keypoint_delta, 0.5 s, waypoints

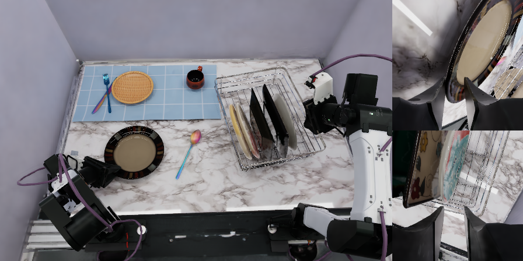R 347 689 438, -25 74 63, 88 -11 47, 27. L -289 920 370, 33 70 64, 32 -72 62, 25. Camera 953, 1 86 50, 100 -1 0

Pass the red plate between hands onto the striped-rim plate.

R502518494483503478477521470 L478467454514491500512499497
